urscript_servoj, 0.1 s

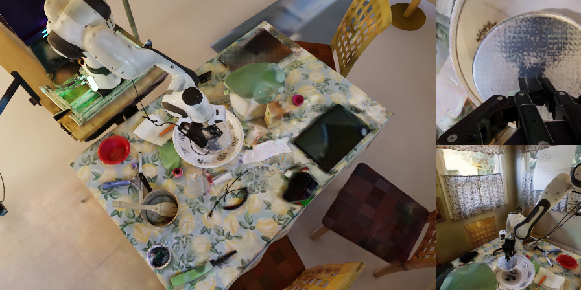R joints -32 38 38 -118 -23 153 -70, 607 106 146, 9 21 -97, -100 1 -9, 22. Camera 1058 -374 1369, -29 33 -90, 75 66 0
servoj([-0.5516, 0.6568, 0.6578, -2.0625, -0.4045, 2.6733, -1.2165])
rq_move(192)

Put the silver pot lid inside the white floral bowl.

servoj([-0.5620, 0.6351, 0.6505, -2.1904, -0.4764, 2.7441, -1.2746])
rq_move(255)
